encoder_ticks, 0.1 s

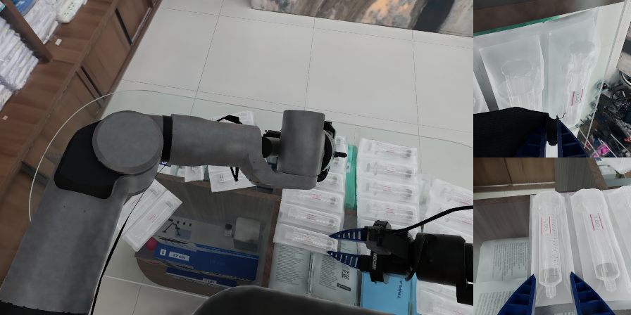R joints -3 -64 12 -107 68 -64 8, 280 -172 12, 7 81 -58, 100 -9 0, 29. L joints -98 24 -89 -77 -116 -49 94, 497 -125 48, 49 -30 -82, 86 2 51, 9. Camera 130 20 730, 41 7 -91, 18 -98 0
2017,1323,2180,832,2817,1324,2135,29,931,2317,1030,1169,731,1487,3123,9

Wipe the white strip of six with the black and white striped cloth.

2017,1323,2180,832,2817,1324,2135,0,949,2300,1018,1234,676,1538,3131,0
